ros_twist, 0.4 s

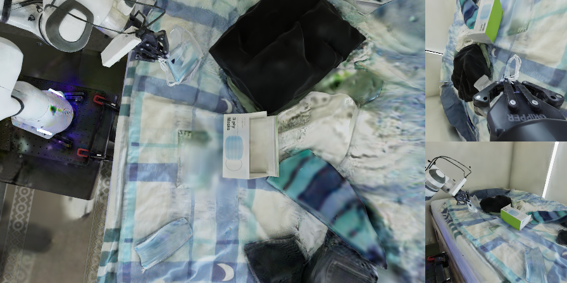R 438 189 178, 68 -13 -72, -71 -35 -61, 6. Camera 632 -142 969, -3 14 -99, 98 19 0

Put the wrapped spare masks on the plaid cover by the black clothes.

twist: {linear: {x: -0.001, y: 0.000, z: 0.001}, angular: {x: 0.00, y: 0.00, z: 0.00}}
gripper: {position: 0.002}
